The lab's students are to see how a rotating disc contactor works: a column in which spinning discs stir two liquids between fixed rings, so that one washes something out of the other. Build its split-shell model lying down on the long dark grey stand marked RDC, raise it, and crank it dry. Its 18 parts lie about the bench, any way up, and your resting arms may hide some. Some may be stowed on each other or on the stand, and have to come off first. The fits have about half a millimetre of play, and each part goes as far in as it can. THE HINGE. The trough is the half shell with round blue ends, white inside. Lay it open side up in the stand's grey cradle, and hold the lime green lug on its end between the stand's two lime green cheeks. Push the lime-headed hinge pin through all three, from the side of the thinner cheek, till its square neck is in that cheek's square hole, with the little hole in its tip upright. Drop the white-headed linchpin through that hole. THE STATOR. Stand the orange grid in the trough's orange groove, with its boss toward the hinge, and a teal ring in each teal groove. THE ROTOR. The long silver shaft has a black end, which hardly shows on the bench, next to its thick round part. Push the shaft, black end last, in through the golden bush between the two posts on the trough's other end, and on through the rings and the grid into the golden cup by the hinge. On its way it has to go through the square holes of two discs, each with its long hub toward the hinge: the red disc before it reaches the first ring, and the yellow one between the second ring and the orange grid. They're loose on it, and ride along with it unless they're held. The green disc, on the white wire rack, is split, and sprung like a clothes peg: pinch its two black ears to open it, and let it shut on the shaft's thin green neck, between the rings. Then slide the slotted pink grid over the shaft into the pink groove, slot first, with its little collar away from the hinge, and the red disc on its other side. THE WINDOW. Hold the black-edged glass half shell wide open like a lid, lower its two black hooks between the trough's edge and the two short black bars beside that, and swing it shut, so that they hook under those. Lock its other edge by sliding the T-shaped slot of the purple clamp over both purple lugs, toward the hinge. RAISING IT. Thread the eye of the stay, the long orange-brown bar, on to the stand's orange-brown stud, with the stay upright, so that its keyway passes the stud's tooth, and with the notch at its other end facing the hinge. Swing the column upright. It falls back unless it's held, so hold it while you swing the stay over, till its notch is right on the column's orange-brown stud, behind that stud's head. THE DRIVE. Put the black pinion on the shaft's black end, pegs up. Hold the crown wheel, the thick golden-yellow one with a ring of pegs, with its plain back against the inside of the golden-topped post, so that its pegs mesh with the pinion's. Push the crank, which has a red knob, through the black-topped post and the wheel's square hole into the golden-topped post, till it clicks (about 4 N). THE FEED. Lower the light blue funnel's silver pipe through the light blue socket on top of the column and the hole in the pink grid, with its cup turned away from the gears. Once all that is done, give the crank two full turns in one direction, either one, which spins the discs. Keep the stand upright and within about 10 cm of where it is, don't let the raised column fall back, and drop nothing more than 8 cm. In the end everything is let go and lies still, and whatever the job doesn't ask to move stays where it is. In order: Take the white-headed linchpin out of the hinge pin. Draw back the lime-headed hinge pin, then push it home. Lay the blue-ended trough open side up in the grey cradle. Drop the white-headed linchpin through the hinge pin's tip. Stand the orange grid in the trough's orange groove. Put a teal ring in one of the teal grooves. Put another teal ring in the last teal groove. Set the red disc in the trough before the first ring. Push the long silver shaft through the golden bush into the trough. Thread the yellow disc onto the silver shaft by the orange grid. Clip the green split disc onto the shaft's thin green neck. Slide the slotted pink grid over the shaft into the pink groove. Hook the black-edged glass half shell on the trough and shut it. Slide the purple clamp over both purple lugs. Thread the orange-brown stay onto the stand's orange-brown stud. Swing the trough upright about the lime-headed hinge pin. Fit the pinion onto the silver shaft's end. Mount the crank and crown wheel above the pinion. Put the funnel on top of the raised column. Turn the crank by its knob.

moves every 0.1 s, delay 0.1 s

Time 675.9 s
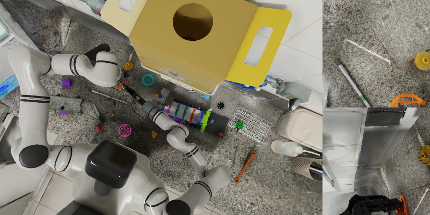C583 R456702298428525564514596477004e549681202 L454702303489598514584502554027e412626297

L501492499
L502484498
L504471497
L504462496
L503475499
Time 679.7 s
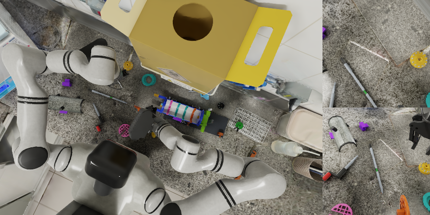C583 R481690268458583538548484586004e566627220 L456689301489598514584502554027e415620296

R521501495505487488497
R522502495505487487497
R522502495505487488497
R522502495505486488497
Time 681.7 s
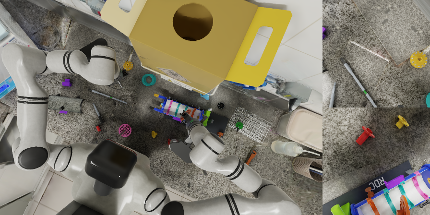C583 R528700265497595532425477562004e571624205 L456689301489598514584502554027e415620296

R513507500498492494497
R510506501498492495497
R511508502498490494497
R510507502498492495497
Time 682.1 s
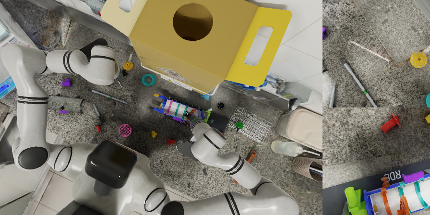C583 R534704265502596528414488550004e571626206 L456689301489598514584502554027e415620296

R506504501498495497497
R504504501498495497497
R503506501499494496497
R503505501499495497497
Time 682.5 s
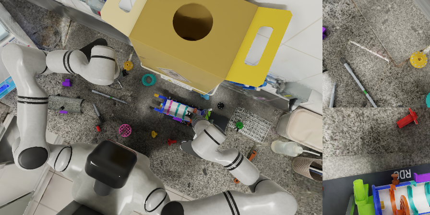C583 R537706266505596526409494542004e571627207 L456689301489598514584502554027e415620296

R502504500499495498497
R503504500499496498497
R502505500498496497497
R502505500498496497497
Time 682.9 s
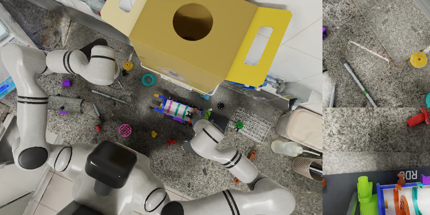C583 R538708266507597525407498536004e571628209 L456689301489598514584502554027e415620296

R501502501500497498497
hold
hold
hold
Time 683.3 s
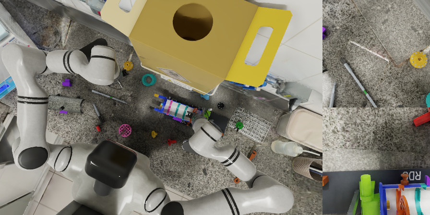C583 R538709266508597525406500533004e570628210 L456689301489598514584502554027e415620296

hold
R499503498499500500497
R499507497
R499509498
R499509500
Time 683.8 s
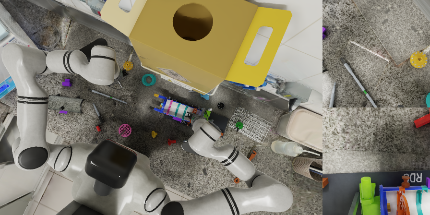C583 R538711265509597524406500533004e570629210 L456689301489598514584502554027e415620296

R499507500
R499506500
R500506500
R500505499
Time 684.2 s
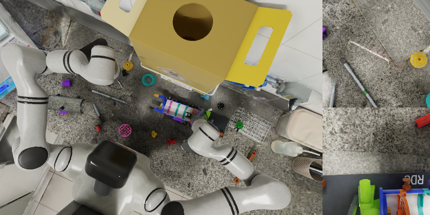C583 R538714266508597524406500533004e570631210 L456689301489598514584502554027e415620296

R500504500
R500505500
R500505500
R500503500
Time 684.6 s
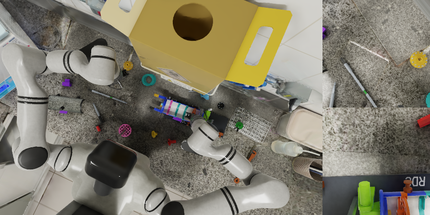C583 R538716265508597524405500533004e570632210 L456689301489598514584502554027e414619296

hold
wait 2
R500500500500501501514 L502495500498496494494
R500500500500500501511 L505491500496492488494
R500500500500500500508 L504497504495490486500
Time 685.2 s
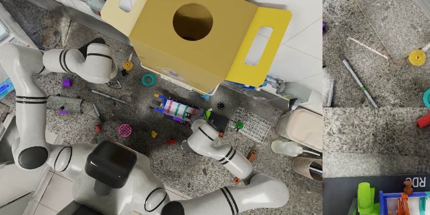C583 R538716265508597524406500533010e570632210 L457688301494599512582498557024e411620296

L504506505494490486500
R499493499 L503512506493489486500
R498486496 L504514507492490486500
R498476495 L504517507492490487500
